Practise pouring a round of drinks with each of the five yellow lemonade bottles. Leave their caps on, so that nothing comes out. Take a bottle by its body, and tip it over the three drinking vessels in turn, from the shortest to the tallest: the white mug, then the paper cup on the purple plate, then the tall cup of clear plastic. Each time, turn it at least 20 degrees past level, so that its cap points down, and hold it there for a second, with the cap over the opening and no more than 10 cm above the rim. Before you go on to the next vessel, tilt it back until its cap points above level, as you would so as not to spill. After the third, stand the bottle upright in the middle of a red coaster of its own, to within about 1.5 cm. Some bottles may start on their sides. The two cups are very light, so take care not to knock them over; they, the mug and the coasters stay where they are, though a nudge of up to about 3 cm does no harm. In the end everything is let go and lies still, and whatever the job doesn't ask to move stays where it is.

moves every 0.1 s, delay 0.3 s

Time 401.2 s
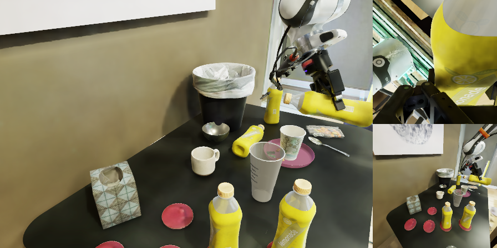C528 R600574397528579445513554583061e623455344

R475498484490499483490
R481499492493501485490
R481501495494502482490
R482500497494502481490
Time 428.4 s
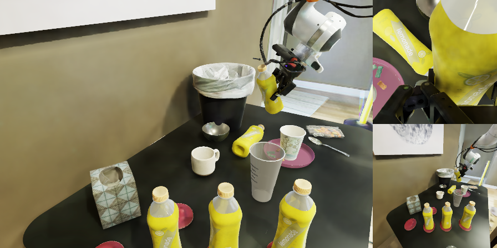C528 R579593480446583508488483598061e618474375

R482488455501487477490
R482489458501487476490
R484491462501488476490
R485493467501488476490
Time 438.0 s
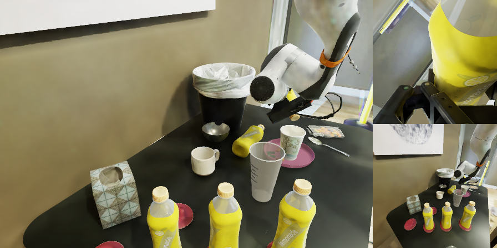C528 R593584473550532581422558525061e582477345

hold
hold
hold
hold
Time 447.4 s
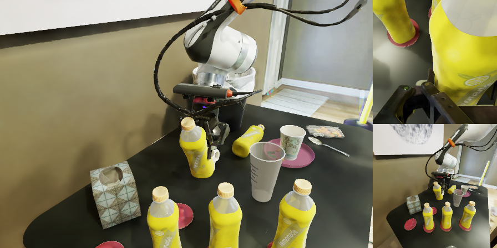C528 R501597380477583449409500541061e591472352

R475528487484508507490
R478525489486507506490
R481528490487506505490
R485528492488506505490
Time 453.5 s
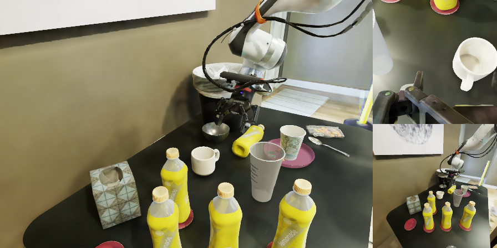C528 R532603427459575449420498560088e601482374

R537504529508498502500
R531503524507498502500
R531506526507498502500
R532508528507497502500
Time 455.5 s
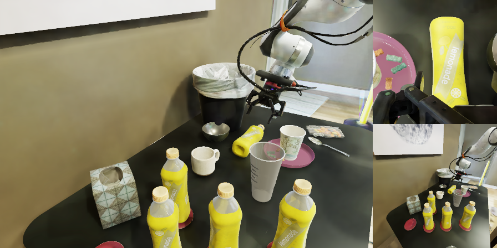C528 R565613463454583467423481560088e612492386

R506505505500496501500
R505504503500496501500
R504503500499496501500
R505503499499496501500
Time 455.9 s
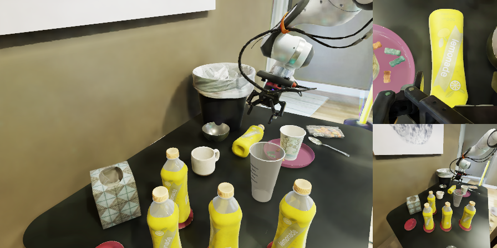C528 R566614466454583468423480560088e612494388

R505503499499497501500
R505503499
R504502500
hold
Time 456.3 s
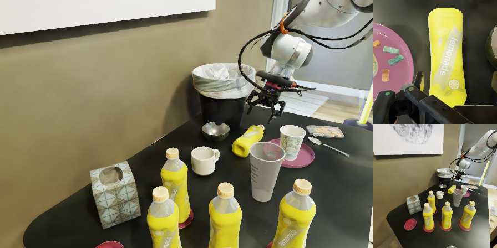C528 R566615467454582467422480559088e613496388

hold
hold
hold
hold
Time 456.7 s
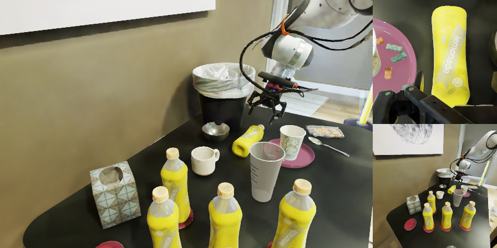C528 R568615467454582466421480558088e613497389

hold
R492512494
R485525490
R481532487
R477538487
R475540488
R477535490502502501500
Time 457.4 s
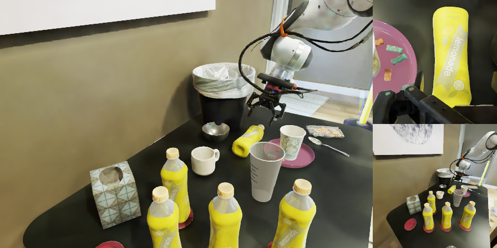C528 R567618465455582464420481557088e612498389

R479529492502502502500
R483521496503503502500
R485516498503503503500
R488511500502503503500
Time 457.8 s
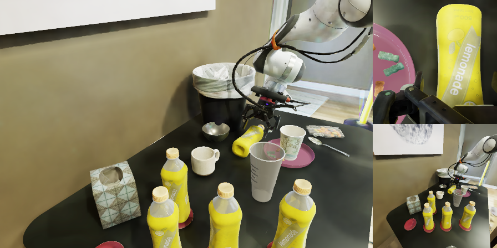C528 R561629460457582463419483556088e609503390

R489509500502503502500
R491506502502504502500
R491504503502504502500
R492502503502504502460
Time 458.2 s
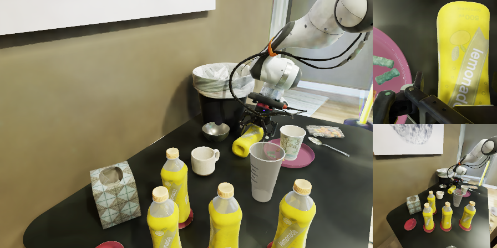C528 R559634458457582463419482556088e607505391

R492502503502503502460
R492502503502503502460
R492502503502503502460
R494502502502503502460
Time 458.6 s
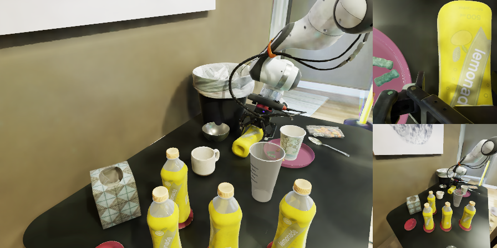C528 R558635458457582463419482556080e607506391

R497502500501502501460
R499502499501501501460
R500502498500500500460
R501501498
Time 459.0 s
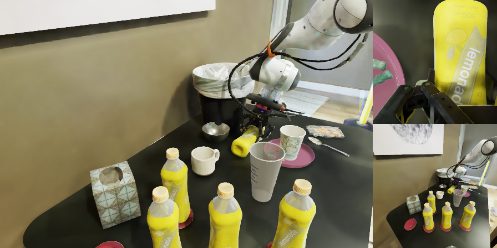C528 R557635459455582465420480557061e607506391

R501501498
R501501498
R501501498
R499482493501500499490
R496462489
R491442478504499496490
R486425469506498494490
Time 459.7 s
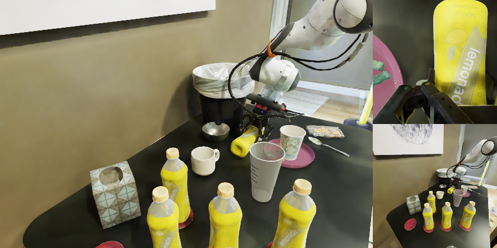C528 R556635459454582466421480558061e607505390

R491434472505498494490
R492432465505497491490
R495433460506495488490
R494430455506492486490
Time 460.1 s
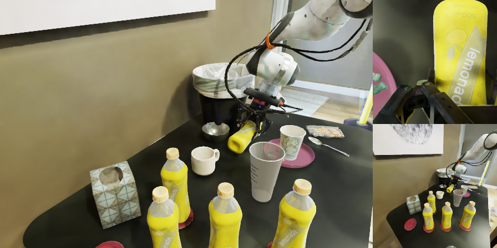C528 R551625456456584470420478556061e605496385

R489426451506489485490
R494441463504492489490
R494443463502489489490
R496446462500486489490
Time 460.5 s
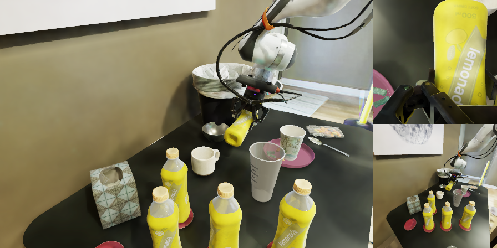C528 R546609446466590472414482548061e602481374

R495447458498481488490
R490446455497478488490
R489451457496477489490
R488456461496477491490
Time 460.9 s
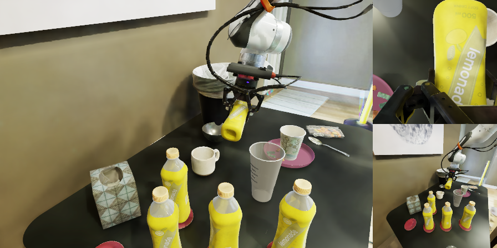C528 R539596434478593472407488534061e602472363

R494467474497484493490
R494475475496482494490
R495480473495479494490
R492487468494475494490
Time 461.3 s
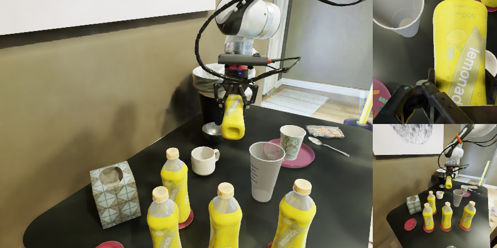C528 R533585420492594466401496511060e601468356

R489493466494474495490
R488501468494475495490
R489506470494476495490
R491508476487483493490
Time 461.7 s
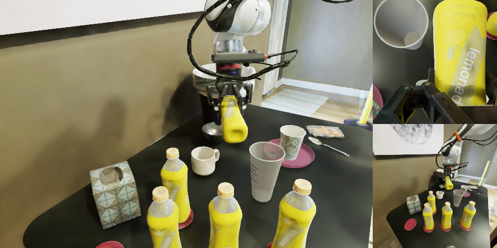C528 R529583409502592461400498490060e599468355

R492508481481490491490
R493508490477495490490
R491509497475498490490
R492505504481500493490
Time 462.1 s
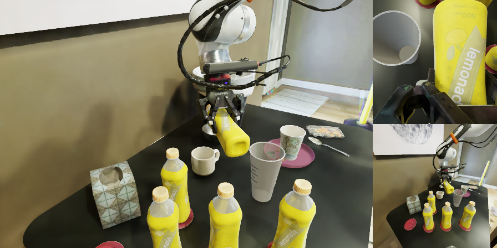C528 R524587396513588454405498469060e594472355

R491504507481500493490
R492500508482500493490
R492497507482500493490
R493497510484500493490
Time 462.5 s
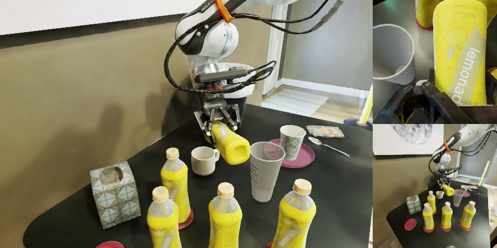C528 R523592391522575438406500467060e586485363

R494498511486500493490
R495498512487501493490
R496497512487501493490
R497496512489501493490
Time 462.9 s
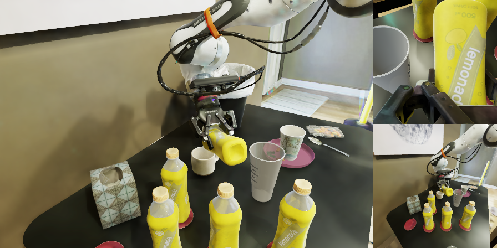C528 R521595390525563427406498466060e582499370

R498494511493501494490
R500492510496501494490
R501489508498501495490
R502486507499501495490
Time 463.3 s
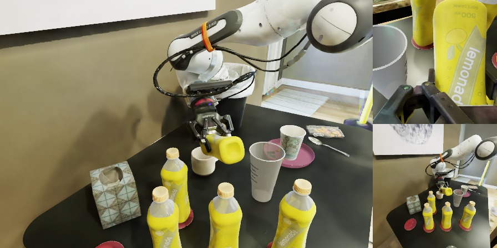C528 R520597391527553420406496466060e580514375

R502485506500501495490
R504485505500501495490
R503487504500501496490
R502490504
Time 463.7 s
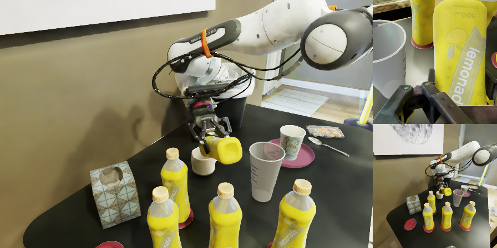C528 R519599392528551419406496466060e580522377

R501493503
R500496501
hold
hold
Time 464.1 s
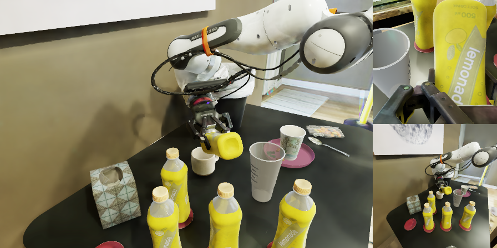C528 R520596393529550418406500467060e580524377

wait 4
R500496498505500502490
R502494497508500503490
R505487494515499506490
R513478493521498507490
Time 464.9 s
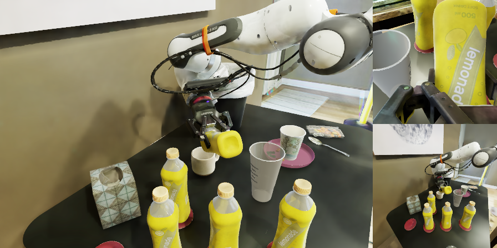C528 R520595394529550419406500467060e580523377

R523472493526497508490
R537470492528496507490
R552477486526496505490
R567491480524496503490
